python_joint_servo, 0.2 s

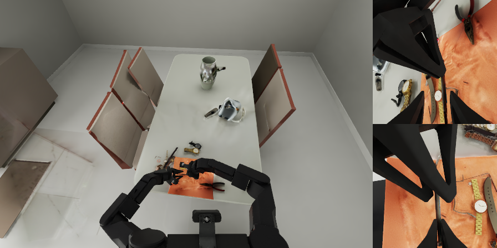R joints -58 15 78 -78 -58 22 55, 447 72 93, 7 50 -87, 99 -14 0, 4. L joints 31 -40 -45 89 -20 -38 21, 449 114 96, 33 -85 -42, -69 9 -72, 29. Camera -53 43 1200, 64 3 -77, 1 -100 -3
right.servo_j([-1.021, 0.268, 1.365, -1.353, -1.017, 0.382, 0.968])
right.gripper.move(0.004)
left.servo_j([0.543, -0.690, -0.779, 1.561, -0.341, -0.662, 0.363])
left.gripper.move(0.029)

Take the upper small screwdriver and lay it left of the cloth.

right.gripper.move(0.000)
left.servo_j([0.541, -0.675, -0.788, 1.540, -0.349, -0.663, 0.353])
left.gripper.move(0.030)
